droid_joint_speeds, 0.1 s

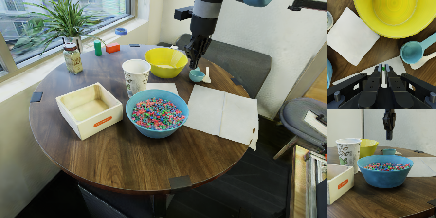R joints -198 -66 99 -122 -90 -7, 612 -58 113, 0 0 -100, -19 -98 0, 5. Camera 428 516 417, 32 -67 -66, -86 -51 10

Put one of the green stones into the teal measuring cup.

[-0.15, 0.09, 0.01, -0.10, 0.00, -0.26, 1.00]
